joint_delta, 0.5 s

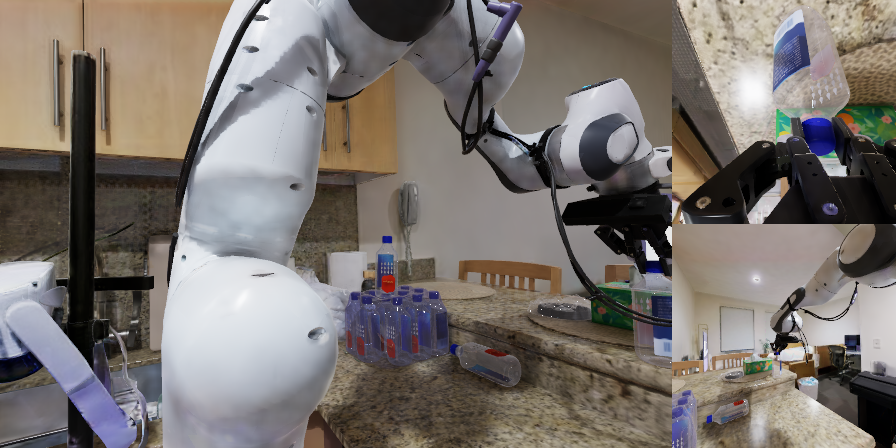R joints -11 10 -3 -109 3 149 -2, 704 -174 288, 49 -12 -87, 24 97 0, 29. Camera -104 -280 367, 62 78 3, 79 -62 -3

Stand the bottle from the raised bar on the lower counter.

R500485498540497444503471
